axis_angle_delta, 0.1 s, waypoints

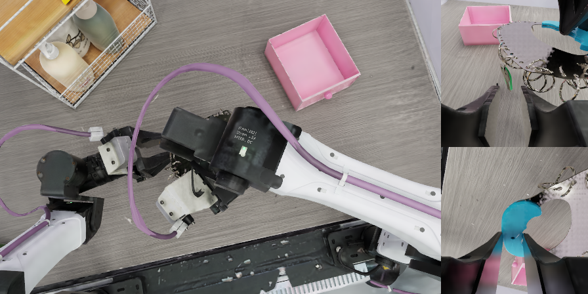R 201 -31 183, -8 16 -98, 89 46 0, 28. L 278 69 149, 17 -99 -1, -99 -17 1, 25. Camera 141 5 764, 18 -4 -98, -22 -98 0

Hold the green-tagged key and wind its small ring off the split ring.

right position: 0.1 0.1 -0.3; rotation: -0.42 0.90 -0.16 0.7; gripper: 0.0
left position: 0.0 0.0 -0.2; rotation: -0.35 0.92 0.18 0.2; gripper: 2.6
